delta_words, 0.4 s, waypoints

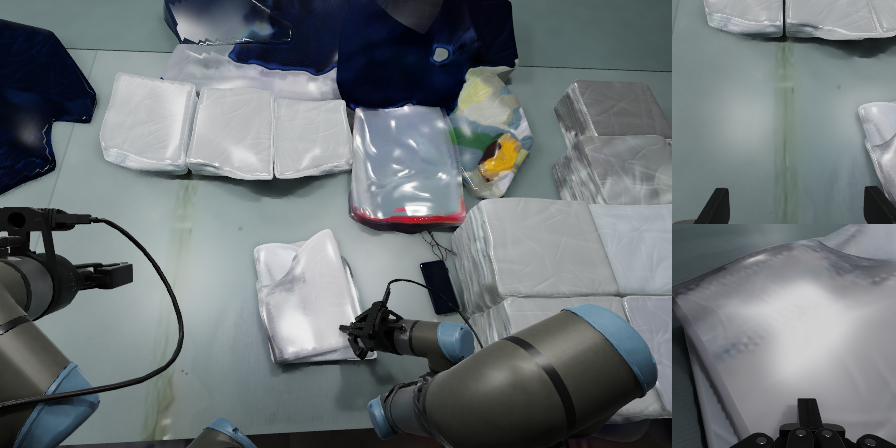R 113 1007 226, -66 71 25, 36 1 93, 0. L -317 616 222, -2 88 48, 100 -1 5, 87. Camera 1051, 8 89 46, 100 -9 0

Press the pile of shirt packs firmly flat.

R left 5 up 21 away 24 tipaway 0 L open 1
